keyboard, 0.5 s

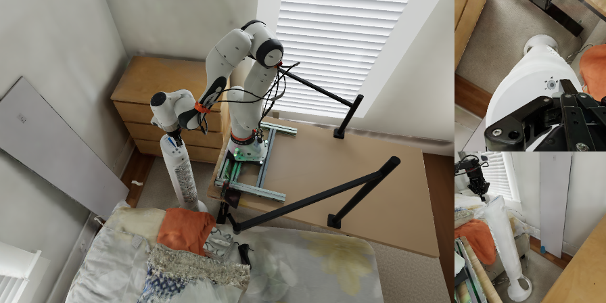R -237 1058 777, 10 99 9, 36 5 -93, 0. Camera 2065, 0 82 57, 100 0 0

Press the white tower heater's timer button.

> d1 r49 z61
